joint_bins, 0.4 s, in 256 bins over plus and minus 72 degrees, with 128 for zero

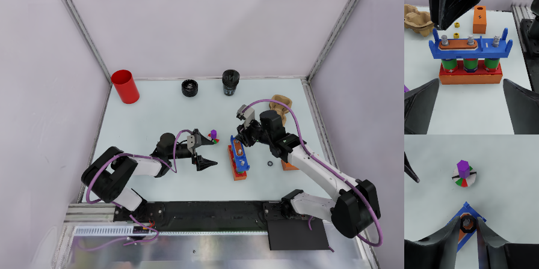R joints 28 65 44 -13 -17 -12, 276 -109 178, 56 63 -54, 75 -66 2, 23. L joints -37 87 22 61 47 3, 210 0 153, 11 -99 -4, -99 -11 1, 87. Camera -183 30 969, 51 1 -86, 0 -100 -2

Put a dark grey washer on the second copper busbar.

128 128 128 128 128 128 30 128 128 128 128 128 128 254
